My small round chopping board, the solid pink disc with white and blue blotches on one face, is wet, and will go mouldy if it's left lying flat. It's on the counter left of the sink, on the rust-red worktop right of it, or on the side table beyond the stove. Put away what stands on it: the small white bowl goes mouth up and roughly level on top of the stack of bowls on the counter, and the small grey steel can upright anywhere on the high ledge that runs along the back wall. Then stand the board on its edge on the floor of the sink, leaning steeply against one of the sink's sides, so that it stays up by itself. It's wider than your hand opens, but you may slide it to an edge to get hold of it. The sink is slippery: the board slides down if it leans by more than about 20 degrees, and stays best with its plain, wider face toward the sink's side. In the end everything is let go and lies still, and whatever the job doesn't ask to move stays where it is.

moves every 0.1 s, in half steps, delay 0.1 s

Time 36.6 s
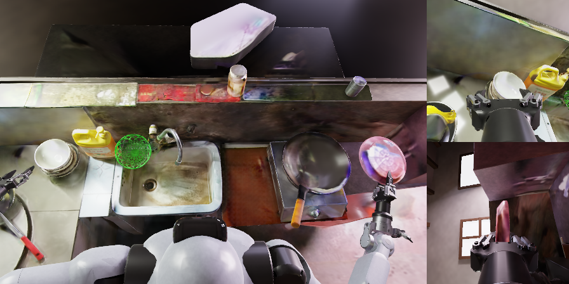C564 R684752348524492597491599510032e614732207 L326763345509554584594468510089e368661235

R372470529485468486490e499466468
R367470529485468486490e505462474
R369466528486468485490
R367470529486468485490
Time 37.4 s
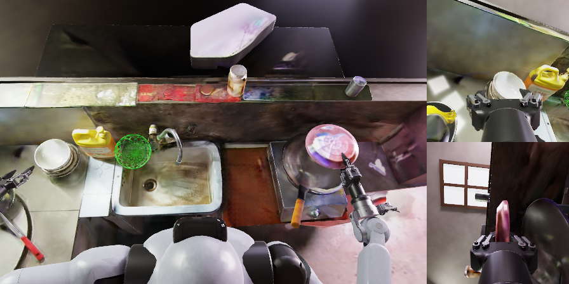C564 R634743358482511598512599491032e620716202 L326763345509554584594468510089e368661235

R369512508487470482490
R370526503488470484490
R368530501488470484490e532454526
R367536499487470482490e536448535
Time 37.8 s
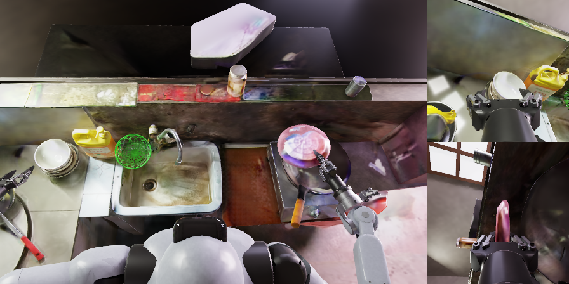C564 R608746360463522590527596487032e626708207 L326763345509554584594468510089e368661235

R366536498488468481490
R368536497488470484490
R369538498488472484490
R369536498488470481490
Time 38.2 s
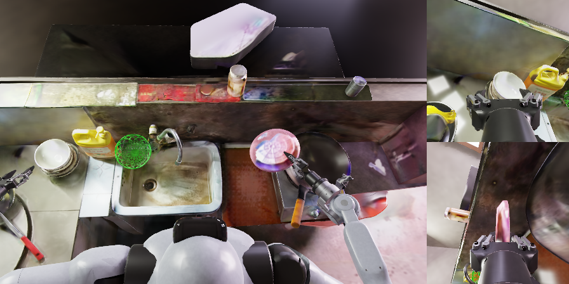C564 R577754360446537576544589488032e635699221 L326763345509554584594468510089e368661235

R369534498488470481490e541464594
R372534499490470483490
R374540495488472481490
R386552491490476477490
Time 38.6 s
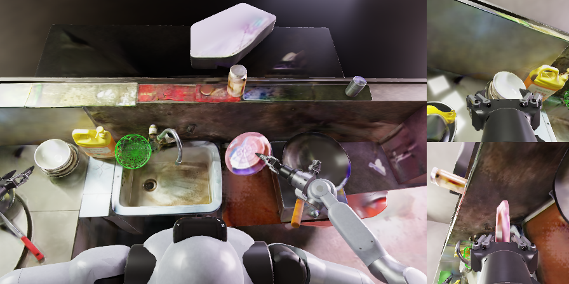C564 R554760360438549562556582492032e640692241 L326763345509554584594468510089e368661235

R394554492495480476490
R406568488495486474490
R414578482497488470490
R420584477498490467490
